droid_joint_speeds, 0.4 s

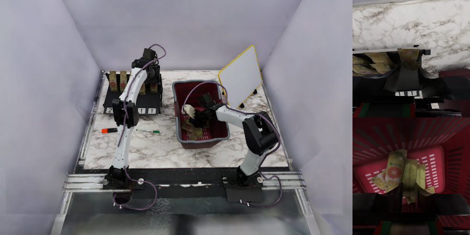R joints 29 101 61 -22 -20 -48, 321 -85 41, 20 51 -84, 98 -19 12, 31. L joints -14 144 147 -60 -3 -9, 560 169 132, 54 -7 -84, -8 -100 4, 51. Camera -170 39 957, 50 -1 -87, -1 -100 0

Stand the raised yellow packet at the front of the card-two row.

[-0.02, -0.14, 0.15, -0.35, -0.07, 0.04, 0.70, -0.02, -0.13, 0.02, -0.15, -0.03, -0.03, 0.42]
